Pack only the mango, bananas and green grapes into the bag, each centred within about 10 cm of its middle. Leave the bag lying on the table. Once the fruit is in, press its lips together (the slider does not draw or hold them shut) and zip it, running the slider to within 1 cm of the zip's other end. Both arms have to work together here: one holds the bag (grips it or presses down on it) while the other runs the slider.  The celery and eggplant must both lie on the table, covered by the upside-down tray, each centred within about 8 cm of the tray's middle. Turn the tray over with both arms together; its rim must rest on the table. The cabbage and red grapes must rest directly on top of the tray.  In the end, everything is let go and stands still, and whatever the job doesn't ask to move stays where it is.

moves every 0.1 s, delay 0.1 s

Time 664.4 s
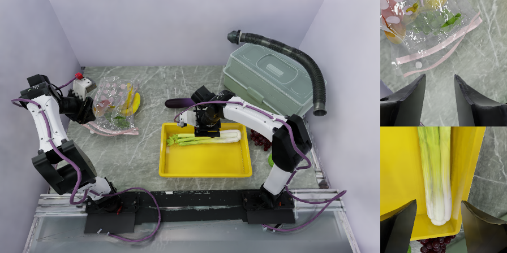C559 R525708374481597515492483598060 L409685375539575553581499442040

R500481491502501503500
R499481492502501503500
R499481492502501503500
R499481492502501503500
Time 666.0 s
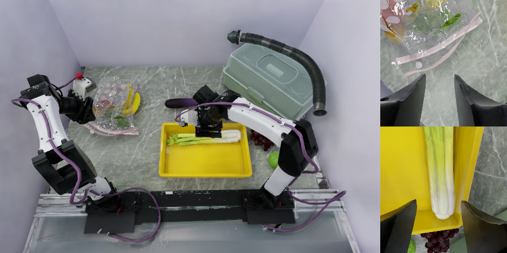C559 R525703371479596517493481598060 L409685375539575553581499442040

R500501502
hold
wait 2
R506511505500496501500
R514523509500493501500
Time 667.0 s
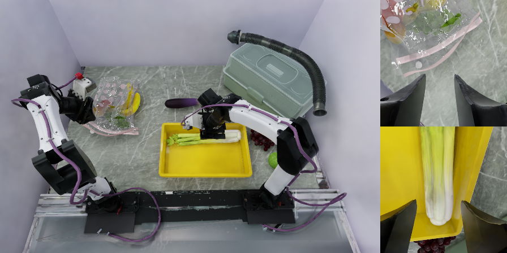C559 R531714375480597516487481597060 L409685375539575553581499442040

R500528503500495503500
R499527502499496502500
R501525501499497502500
R503526499
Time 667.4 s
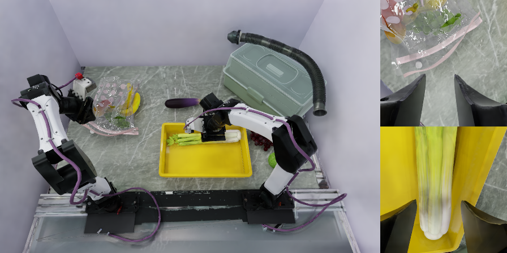C559 R530720377477596517484479596060 L409685375539575553581499442040

R505524497
R504521496
R504518497
R505519496
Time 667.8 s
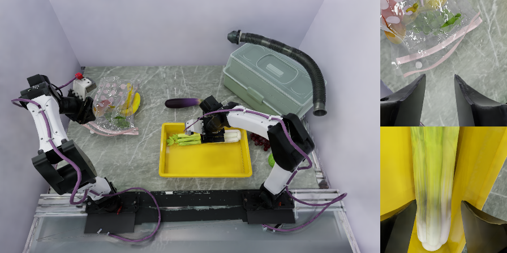C559 R530724377477596517483479596060 L409685375539575553581499442040

R505519496
R506519496
R506518496
R506515496
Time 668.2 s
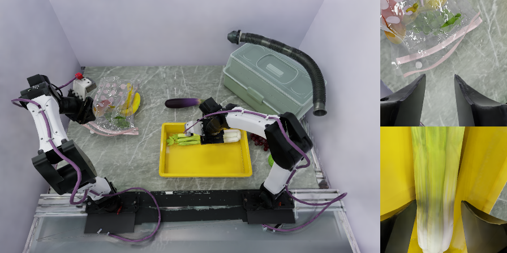C559 R529727377477596516483479596059 L409685375539575553581499442040

R506513496
R506510496498500500460
R507510496498500500460
R507510496498500500460
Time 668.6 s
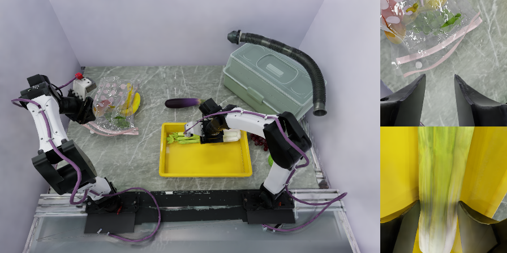C559 R529728378476596517483479596046 L409685375539575553581499442040

R508510495497500499460
R507508495497500499460
R507507495498500498460
R507506495498500498490
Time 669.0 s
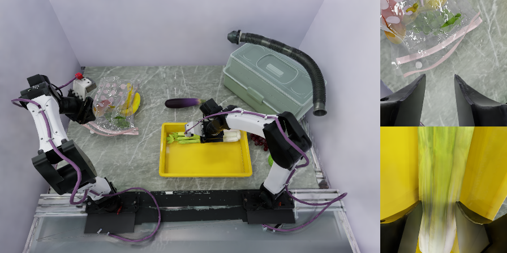C559 R529729378475595516483479596043 L409685375539575553581499442040

R507506495498500498490
R507505495498500498490
R507505495498500497490
R507505495498500497490
R507505495498500497490
R507505495498500497490
R507505495498500497490
R507505495498500497490
R507505495498500497490
R507490495498500497490
R507474495498500497490
R505451498498500497490
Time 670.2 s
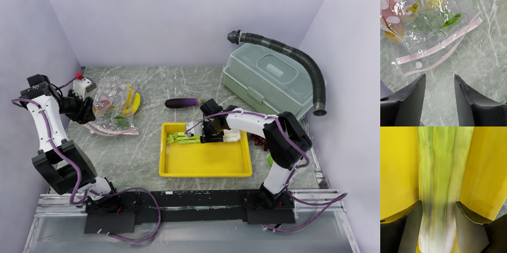C559 R529729378475595516483479596043 L409685375539575553581499442040

R502428503
R492427516502500500490
R484437525504500501490
R482454528504500500490
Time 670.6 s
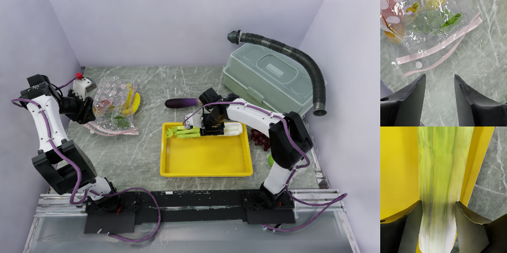C559 R528715381476596515483481597043 L409685375539575553581499442040

R488474519
R487488522501501497490
R485491526502501497490
R478488536504501499490
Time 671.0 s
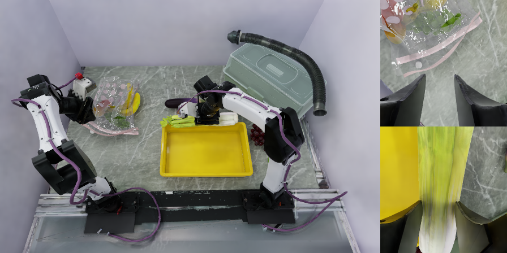C559 R522709388476596516483480596043 L409685375539575553581499442040

R479486533505501500490
R481493531505501500490
R482498530505501500490
R478503535506501500490
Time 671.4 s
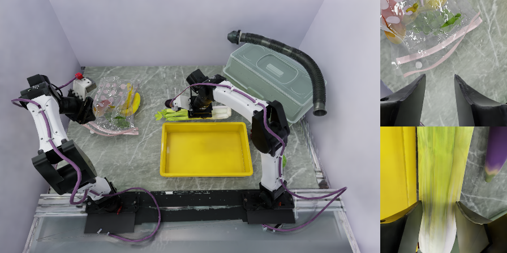C559 R516711397476595518484478596043 L409685375539575553581499442040

R482501529505501500490
R487509521505501501490
R491512514506501502490
R492515512506501503490
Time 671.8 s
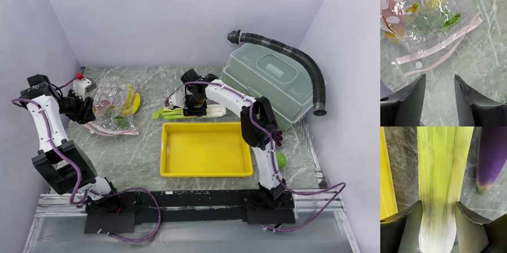C559 R511717404477596519484477596043 L409685375539575553581499442040

R495518509505501502490
R495517508504501501490
R495513508504501501490
R495510508504501501490
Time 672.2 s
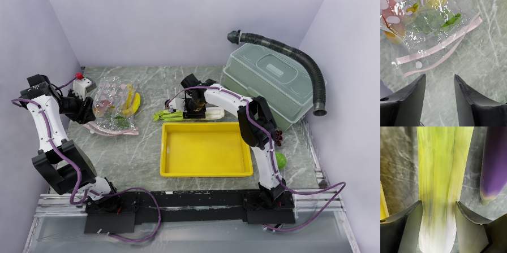C559 R511725404477595520484476596043 L409685375539575553581499442040

R496506507504501501490
R497505506504501501490
R497504505504501501490
R497504505503501500490
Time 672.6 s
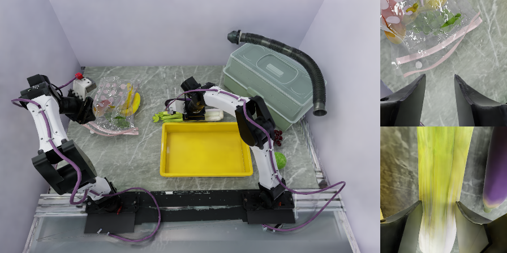C559 R510729404476595520484475596043 L409685375539575553581499442040

R497504505503501500490
R497505505
R497505504
R498504503
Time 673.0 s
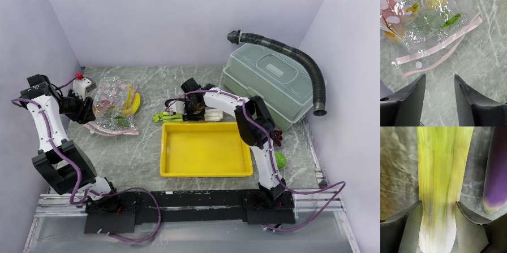C559 R510729405476595522484474595043 L409685375539575553581499442040

R498504503
R498504502501500500522
R498504502501501499522
R498503502501500499521
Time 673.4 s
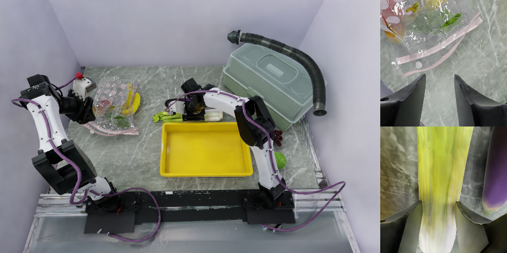C559 R510730406475594523485473595061 L409685375539575553581499442040

R500503499
hold
R501499498
R501499498
R501499498
R501499498
R501499498
R500499498
R500499498
R500499498
R501499498
R501499498
R501499498
R501499498
R502486497 L513503501500505500500
R504473495 L525506503500509501500
R506461493 L538510503499513502500
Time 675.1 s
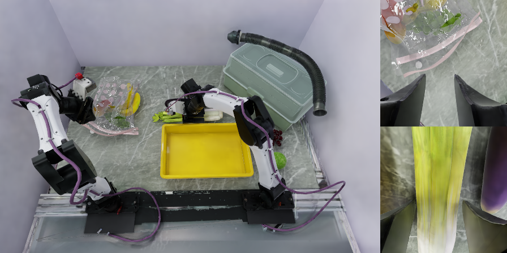C559 R510731406476594523485473595063 L411685375540575552580499440040

R507450492 L546512504499515502500
R507439493 L545511504500515503500
R511434493501500505477 L542510505501513504500
R517433492501500508477 L540511505501513504500
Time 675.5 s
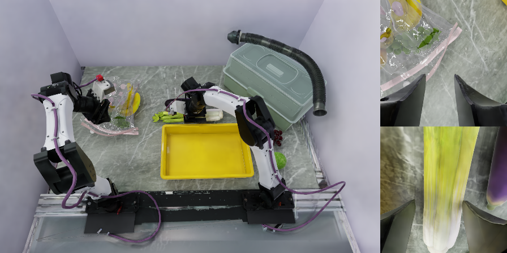C559 R513725403479596519484477596058 L427689377549576542567498426040

R522438491499500510483 L540511505500513504500
R517451492499500509500 L526508505501508504500
R522464485496499510500 L526509505500508504500
R527474478492498511500 L529513506499508504500
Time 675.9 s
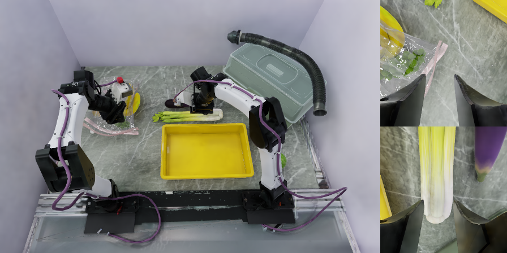C559 R519714404474594520488476596041 L438691378553577535556499417040

R535477473490497513500 L537515506499511504500
R526475480493498512500 L529515505498508503500
R524473481494497513500 L528516506498508503500
R523474478493496515500 L529516507498509503500
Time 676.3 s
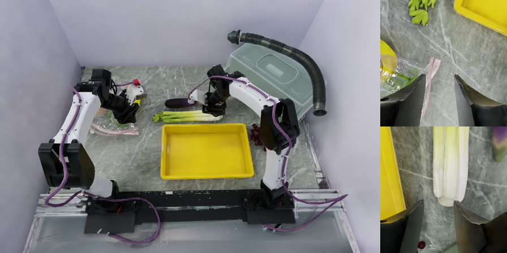C559 R531712401467594512493484598041 L450693379556578528544500410040

R529477472491496516500 L537517508499512504500
R524478477493497513500 L530513507499509503500
R522476478494497513500 L530509510501509503500
R520476476493496514500 L531506513502509503500
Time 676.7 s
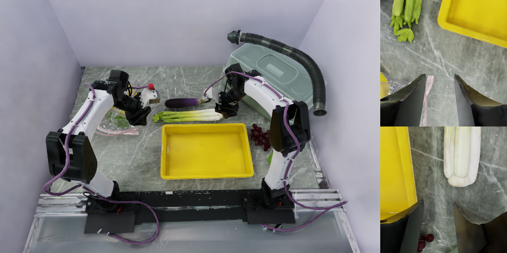C559 R541710398460591506495491599041 L460698379557580518533497406040

R525477471491496516500 L539507515503512503500
R521478475493497513500 L532506512502509503500
R513478478495496512500 L528506511502508503500
R503479479496495510500 L523504511503507503500
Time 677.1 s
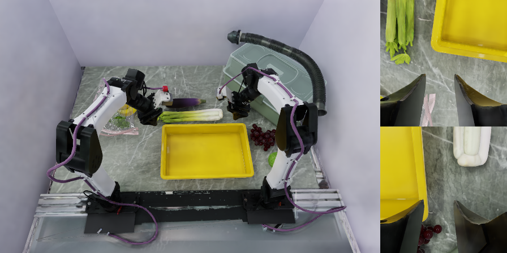C559 R552709395451587500496498600041 L471702380558581509520497402040

R500480480497495510500 L525504512503507502500
R502480482497497509500 L525505510502508502500
R503481485498498508500 L521505509502506502500
R499481486498498507500 L514502509503504502500
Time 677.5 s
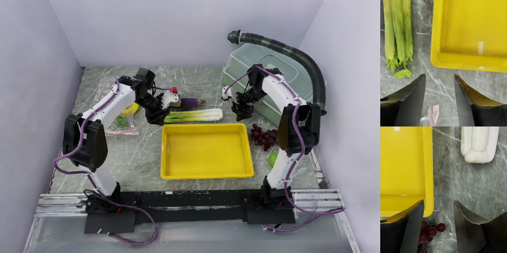C559 R554708392448585496493501600041 L478703382557582505513497401040

R496481487499498507500 L511501508503504502500
R494481488500498506500 L510501508503504502500
R493482490500499506500 L511501509503504502500
R494482490500499505500 L510503507502504502500
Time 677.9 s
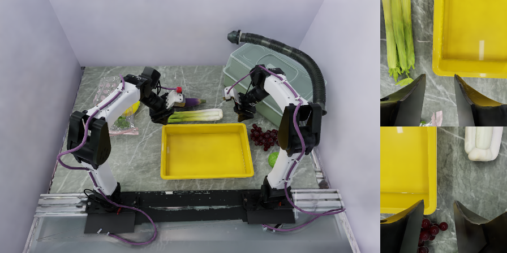C559 R554708392447585494492502600041 L481704383557582503510497401040

R494482490500499505500 L510503505502504502500
R495483492500499505500 L509502506502504502500
R496487495501500504500 L507501505502504502500
R497493499 L504501505502503502500
